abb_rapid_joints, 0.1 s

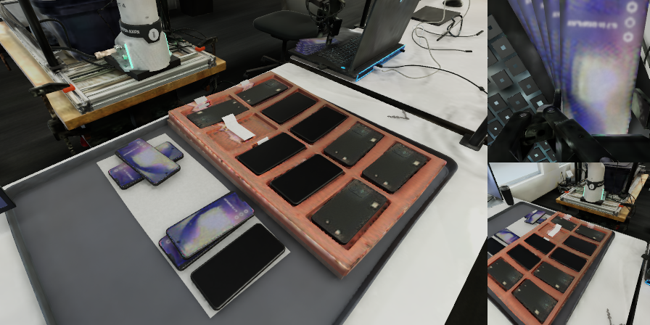R joints 52 42 9 -96 -10 138 8, 334 590 54, -1 -1 -100, -86 51 0, 69. Camera 858 -480 466, -47 54 -69, 74 67 2
MoveAbsJ [51.9,42.2,9.3,-95.9,-10.3,137.5,8.2], vmax, fine, tool0;
g_MoveTo 68.8;

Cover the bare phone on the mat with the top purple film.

MoveAbsJ [50.3,36.1,10.2,-99.8,-9.7,135.7,7.0], vmax, fine, tool0;
g_MoveTo 59.0;
